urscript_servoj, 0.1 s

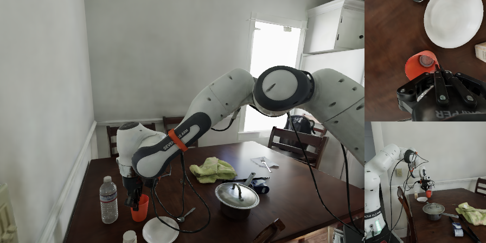R joints 0 47 22 -86 -30 131 4, 693 191 95, 6 -11 -99, -52 85 -13, 4. Camera 179 566 581, 61 -77 -22, -78 -62 3
servoj([-0.0072, 0.8262, 0.3870, -1.4968, -0.5289, 2.2795, 0.0678])
rq_move(243)

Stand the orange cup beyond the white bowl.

servoj([0.0238, 0.8632, 0.3576, -1.4604, -0.5506, 2.2798, 0.1016])
rq_move(255)
